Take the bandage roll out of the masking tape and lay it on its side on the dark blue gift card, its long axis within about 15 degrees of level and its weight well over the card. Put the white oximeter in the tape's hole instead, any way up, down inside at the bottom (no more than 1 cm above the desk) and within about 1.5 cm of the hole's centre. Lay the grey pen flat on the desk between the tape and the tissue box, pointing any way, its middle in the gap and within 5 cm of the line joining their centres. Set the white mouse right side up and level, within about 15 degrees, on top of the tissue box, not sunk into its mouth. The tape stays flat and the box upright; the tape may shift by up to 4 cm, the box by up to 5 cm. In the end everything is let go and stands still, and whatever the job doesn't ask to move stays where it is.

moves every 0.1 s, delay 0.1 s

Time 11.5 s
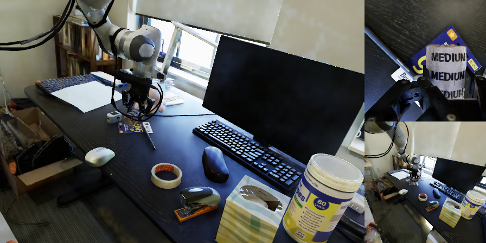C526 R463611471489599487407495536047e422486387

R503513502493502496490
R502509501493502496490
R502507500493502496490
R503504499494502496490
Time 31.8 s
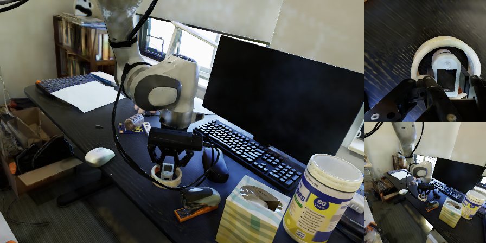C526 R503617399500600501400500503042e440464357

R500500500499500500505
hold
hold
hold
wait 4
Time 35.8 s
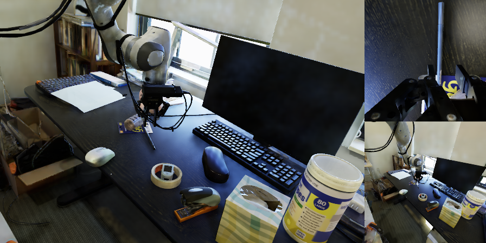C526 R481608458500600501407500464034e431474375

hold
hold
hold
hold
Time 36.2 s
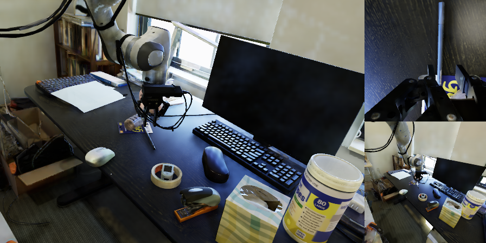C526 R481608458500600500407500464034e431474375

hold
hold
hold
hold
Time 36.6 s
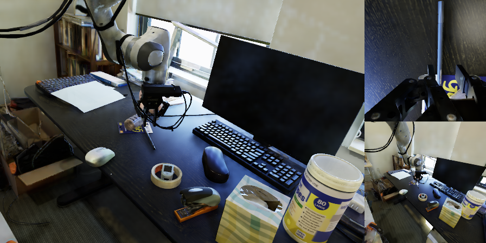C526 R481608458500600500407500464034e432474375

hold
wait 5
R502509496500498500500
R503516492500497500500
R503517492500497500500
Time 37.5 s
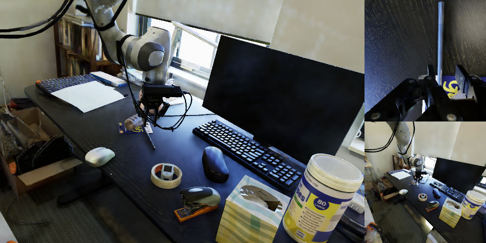C526 R481609458500600500407500464034e432475375

R503520495500497500500
R502519499501497499500
R502518503502497499500
R503515505503497499500
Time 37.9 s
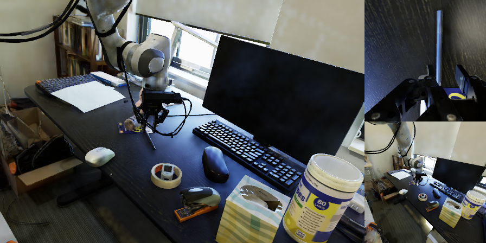C526 R481615455499600497407498464034e433477376

R503513505503497499500
R504511505503497499500
R504511505503497499500
R504510505503497499500
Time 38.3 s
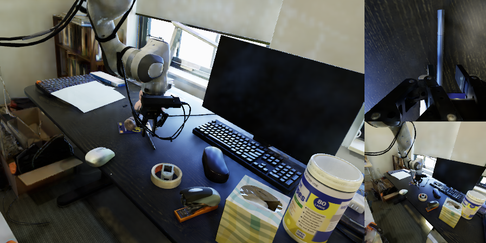C526 R481618455499600497407498464034e434479377

R504509505503497499500
R504508504503497499500
R503506504503497499500
R503504504503498499500
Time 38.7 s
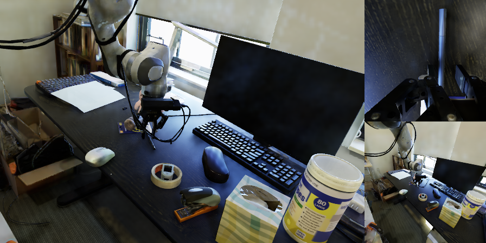C526 R481620455499600497407498464034e435481378

R503503504503498499500
R504502504503498499500
R503502504503498499500
R503502504503498499500
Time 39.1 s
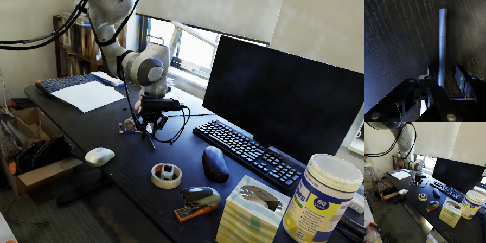C526 R481621456499600498407499464034e435481378

R502502503502498499500
R501501501
hold
hold
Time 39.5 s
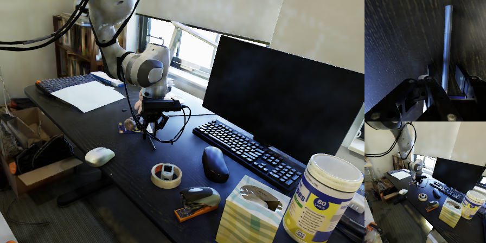C526 R482621457500600500407500462034e435481378

hold
hold
R499500499500500500466
R499500499500500500466
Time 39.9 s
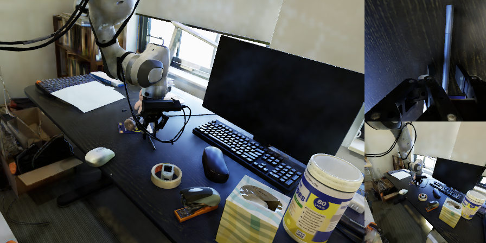C526 R482621457500600500408500462031e435481378

R499500498500500500469
R498498497500500500479
R498499497500500500488
R499498497500500500492
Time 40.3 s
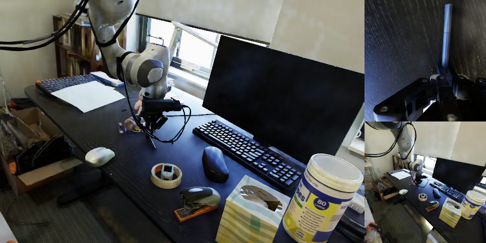C526 R482621457500600500408500462008e435481378

R499498497500500500492
R499498497500500500492
R498498497
R498498497
R498498497
R498498497
R501483492499504501492
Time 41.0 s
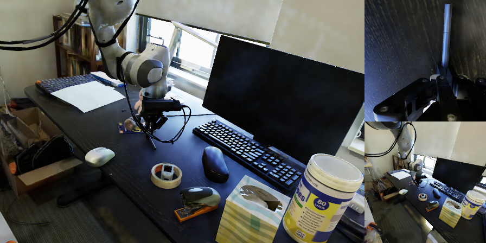C526 R482621457501600501408501462008e435480378

R503468488499507501492
R510463477499513501492
R514463467499518501492
R515467460499521501492
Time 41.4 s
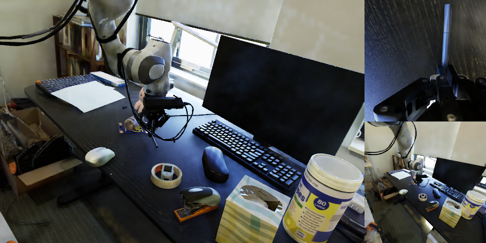C526 R485615453501600501405502468008e435476374

R515474455498522502492
R515479455499523502492
R515482457499522501492
R516484458500522501492
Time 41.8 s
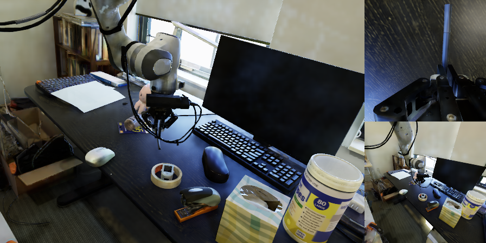C526 R492610439500600500401500486008e435470368

R517485459500523501492
R517486461501523500492
R518487461501523500492
R519488461501523500492
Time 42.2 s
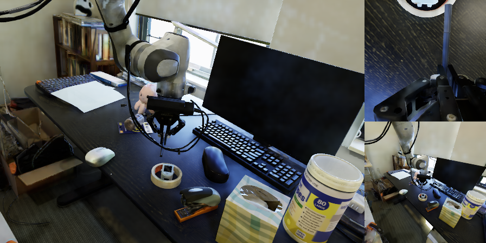C526 R498608426500600499400500505008e435466363

R519488463501522500492
R520489463501522500492
R520490463501523500492
R520490464501523500492
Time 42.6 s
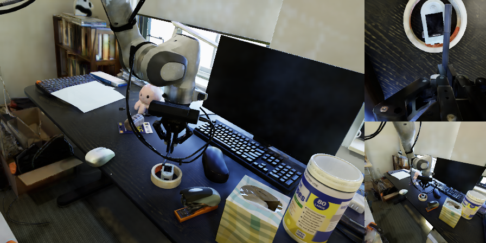C526 R504607413500600499403500524008e436463359

R521492464501523500492
R521492464501523499492
R521493465501522499492
R521496465502522499492
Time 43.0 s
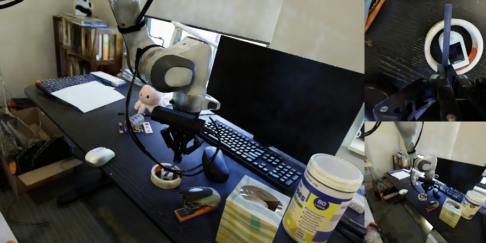C526 R511607400500600498409501542008e438462355

R522499465502523500492
R521501467502522500492
R516500479501517500492
R511508493501511499492
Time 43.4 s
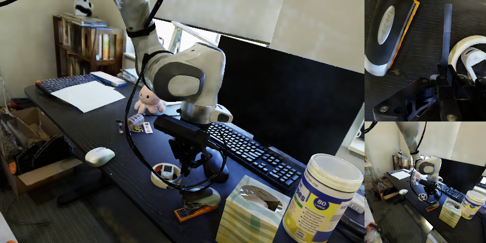C526 R516608387499600499418500558008e440462353

R506515504501508499492
R504520509501506499492
R504522509501505500492
R505520509501505500492
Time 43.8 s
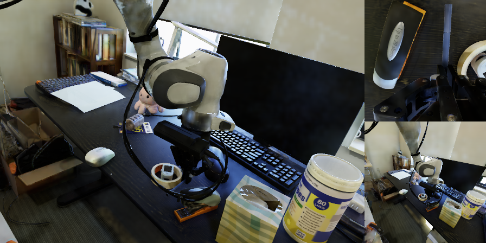C526 R516612386500600499420500560008e442463353

R507516509501504500492
R508511510501504500492
R510509511501504499492
R510509511502504499492
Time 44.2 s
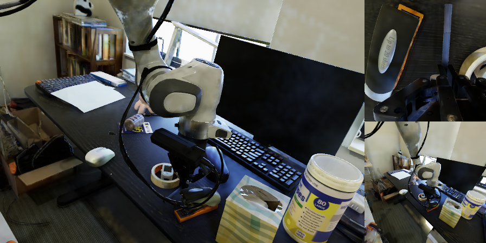C526 R515616385500600498420501560008e444465354

R510509511502504499492
R510508511502504500492
R510508511501504500492
R510505511501504500492
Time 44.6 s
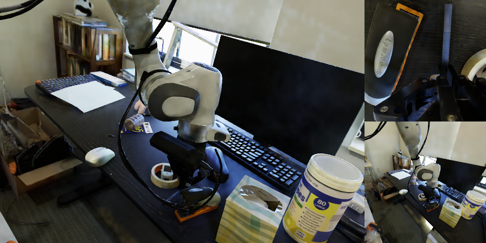C526 R515618385500600499421501561008e444466355

R510503511501503500492
R510502511501504500492
R509502511501504500492
R509501511501504500492
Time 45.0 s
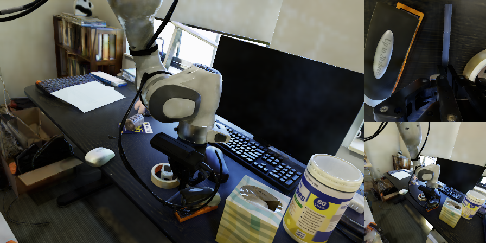C526 R516619385500600499421501561008e445467355

R507502509501503500492
R504502506
R501501503
hold
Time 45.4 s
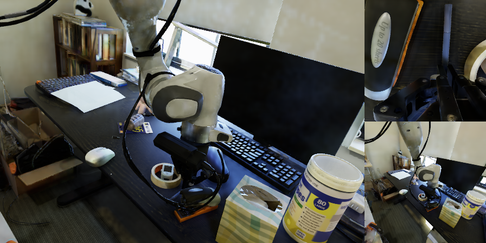C526 R518619388501600500422501563008e446468356

hold
R498498499
R498498499
R498498499
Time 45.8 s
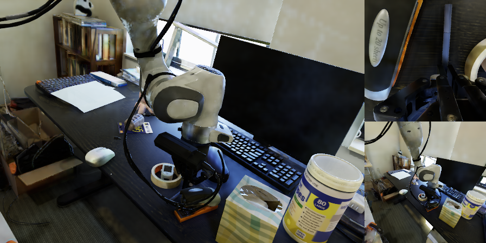C526 R518619388500600500423500563008e446469356

R499498499
R499498499
R499498499
R499498499
R499498499
R499498499
R499498499
R499498499
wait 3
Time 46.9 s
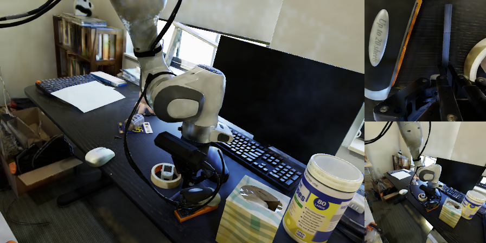C526 R518619388500600500423500563008e446469356

hold
hold
hold
hold
hold
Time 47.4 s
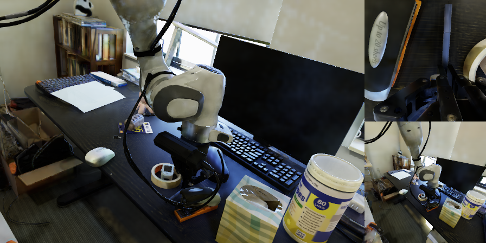C526 R517619388500600500423500563008e446468356

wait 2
R501502500
R501504500
R501504500500500500515
R501504501500500500515
R501504501500500500515
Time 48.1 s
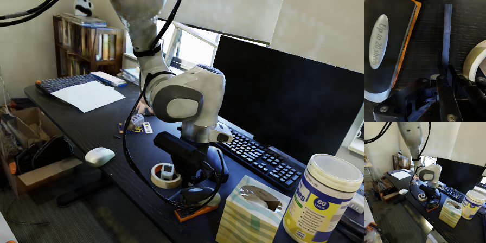C526 R517619388500600500423500563017e446468356

R502504501500500500506
R502504501
R502504501
R502504501
R502504501
R502504501
R502504501
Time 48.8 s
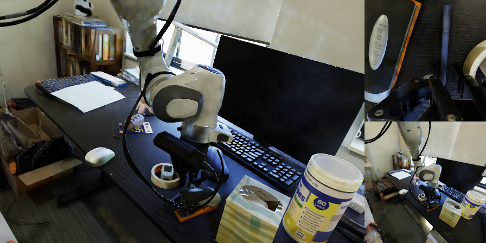C526 R517619388500600500423500563023e446468356

R502503501
R503486502
R503469502
R488456506501498499500
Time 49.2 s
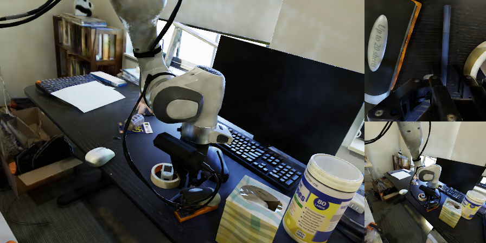C526 R518619388500600500423500563023e445467356

R470447508500496500500
R454455510499495500500
R442466509498495500500
R439477507498495500500
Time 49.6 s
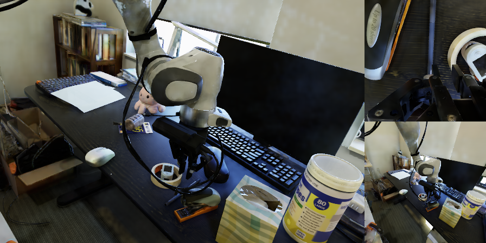C526 R512608393500600502420499560023e439461354

R439486505498496500540
R443489505498496499540
R446491506499496498540
R447492508499496498540
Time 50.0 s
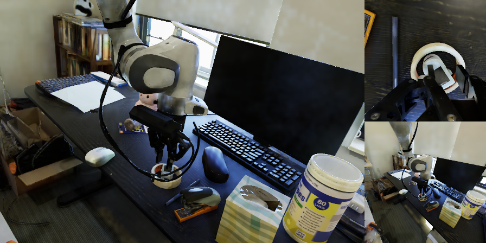C526 R495606397498600500418498557044e431456353

R447492509500496498540
R448492509500496497535
R448493510500496497526
R448493510500496497517
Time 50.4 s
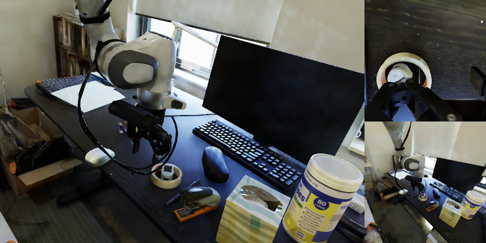C526 R481607401498600499415498553079e426454353

R448494510501496497508
R448494510501496497500
R449495510501496497500
R452495509501496498500
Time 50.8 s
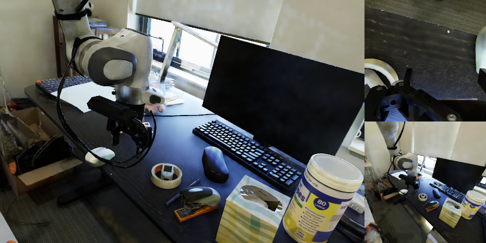C526 R467608406498600499413499549087e421452354

R464494506501497498500
R469494504501497498500
R474494503501498497500
R476494503501498497500
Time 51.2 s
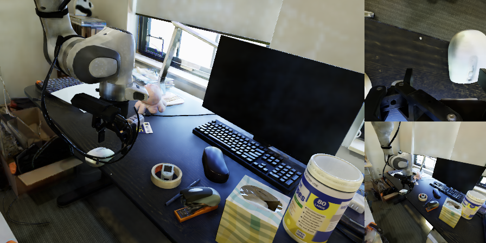C526 R457608409498600499411499546087e418451354

R477494502501498497500
R480494502
R483493501
R485493500
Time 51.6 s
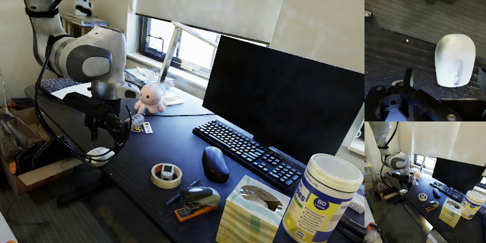C526 R452609411498600499411499545087e416451355

R486493500
R486493500501499498500
R486493501
R489493500
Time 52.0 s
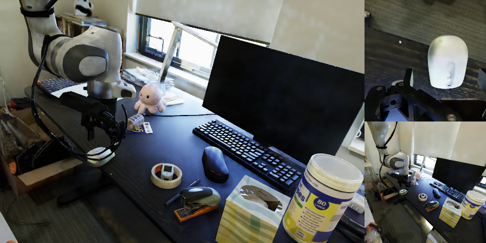C526 R449609411498600499410499544087e415451355

R492493499
R494493498
R495493497
R495493497
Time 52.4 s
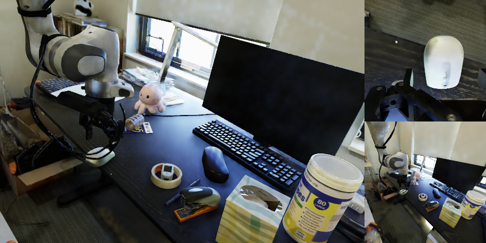C526 R448609412499600499410500544087e414451355

R496494498
R498496499
hold
hold
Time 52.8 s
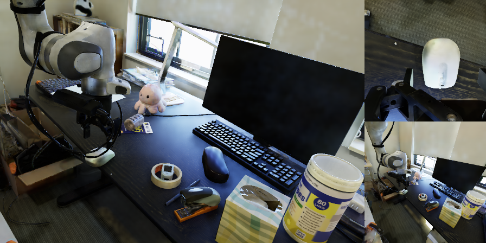C526 R447607411500600500410500544087e413450353

R501502501
R501502501
R501502501
R501502501
R501502501
R501502501
R501502501
R501502501
R501502501
R501502501
R501502501
R501501501
R501501501
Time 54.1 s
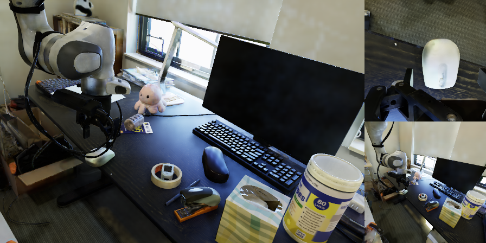C526 R447607411500600500410500544087e413450353

hold
hold
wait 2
R500510500
R500519500
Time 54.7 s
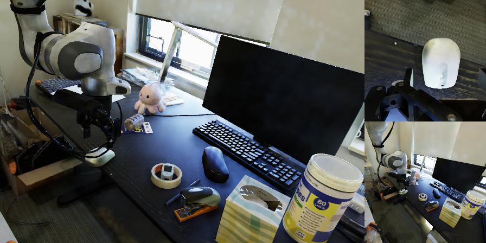C526 R447608411500600500410500544087e414450354

R500521500
R500524500
R500522501
R500520502
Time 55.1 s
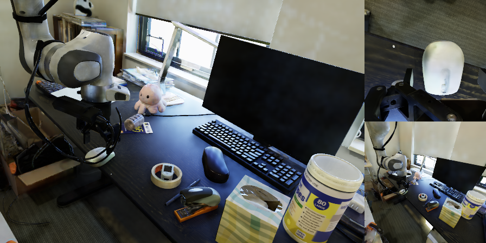C526 R447614411501600499410501544087e416453358

R500516502
R501514501
R501512501
R501511501
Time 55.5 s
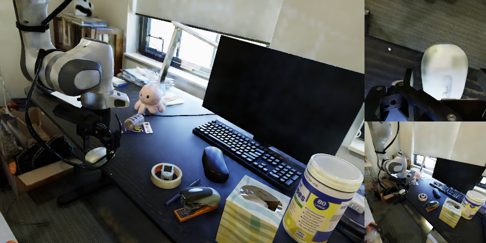C526 R447618411501600499410501543087e417456362

R501510501
R500509501
R500506500
R500503500
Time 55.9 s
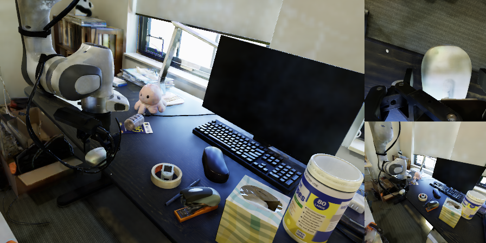C526 R447621411501600499410501543087e419458364

hold
hold
hold
hold
hold
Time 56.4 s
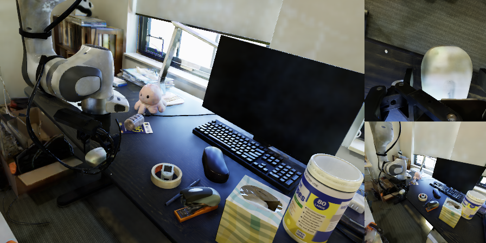C526 R447621411501600499410501544087e419458365

hold
hold
hold
hold
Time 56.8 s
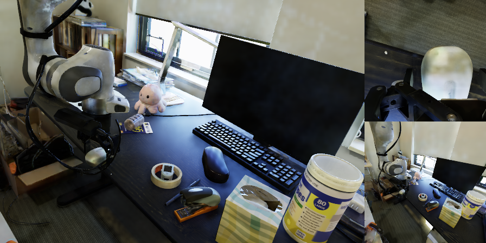C526 R447621411500600500411500545087e419458365

hold
hold
hold
hold
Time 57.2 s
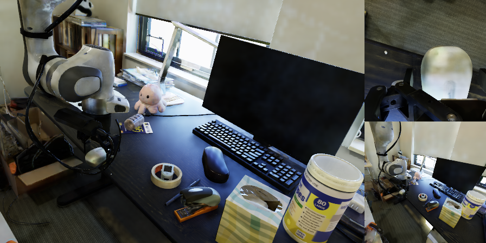C526 R447621411500600500410500544087e419458365

R501499500500499500460
R501499500500499500460
R501499500500499500460
R500499500500500500460
